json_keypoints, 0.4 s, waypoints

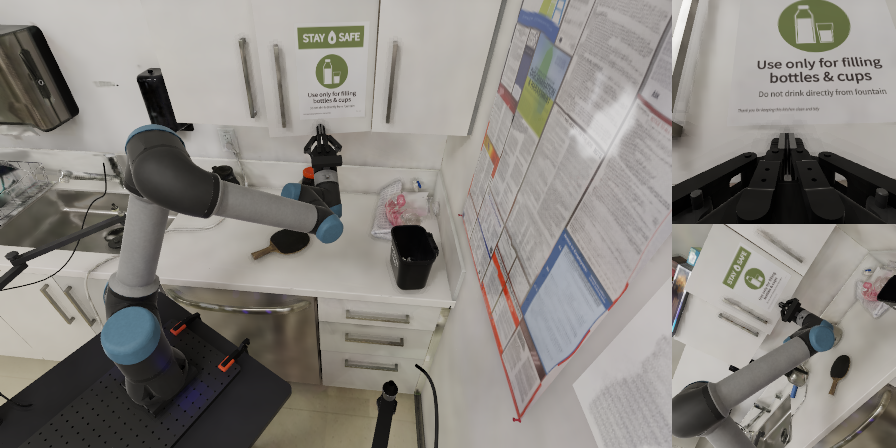R 747 -20 496, 62 54 57, 66 -75 -1, 1. Camera -129 -649 1001, 64 42 -64, 54 -84 0
{"arm": {"points": [672.5, -85.1, 428.1, 740.0, -12.4, 496.4, 754.0, -28.2, 496.1]}}

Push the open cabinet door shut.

{"arm": {"points": [688.5, -54.8, 432.9, 761.2, 12.8, 501.1, 773.5, -3.3, 500.9]}}
